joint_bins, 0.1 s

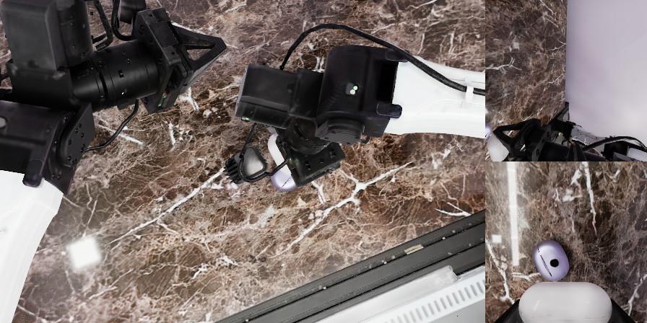R joints 61 124 114 -73 -3 -39, 241 -19 112, 2 14 -99, 100 8 3, 68. L joints -31 103 95 -28 44 -63, 356 43 283, 13 -90 -42, 7 -42 91, 0. Camera 135 98 757, 18 -7 -98, -37 -93 0

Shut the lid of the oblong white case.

129 131 131 126 130 126 73 128 128 128 128 128 128 0
